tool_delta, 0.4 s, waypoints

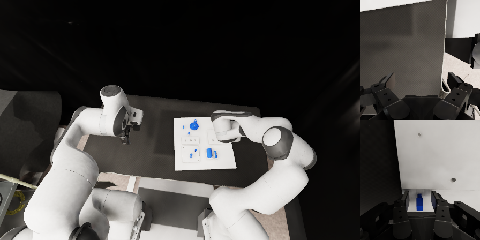R 327 1124 647, -7 84 53, -99 0 -12, 38. L -233 840 432, 1 100 -2, -9 -2 -100, 85. Camera 1156, 1 85 53, 100 -2 0

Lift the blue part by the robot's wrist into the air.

R498499500500500500501
